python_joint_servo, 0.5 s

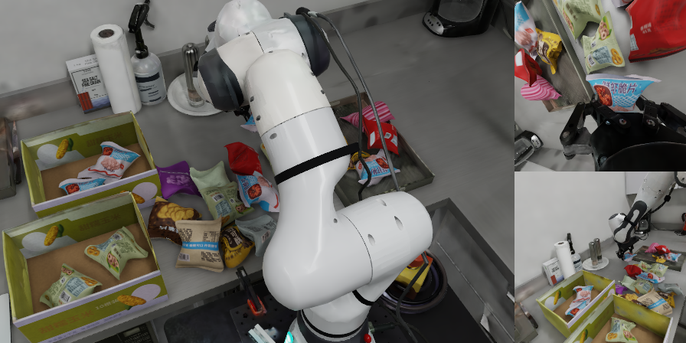R joints 3 58 -16 -84 -8 136 25, 671 -169 78, -11 -30 -95, 40 86 -31, 76. Camera -301 267 1103, 59 -25 -76, -40 -92 -1
arm.servo_j([0.053, 1.012, -0.276, -1.459, -0.137, 2.381, 0.439])
arm.gripper.move(0.076)

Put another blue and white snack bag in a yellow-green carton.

arm.servo_j([0.057, 0.988, -0.281, -1.480, -0.139, 2.367, 0.422])
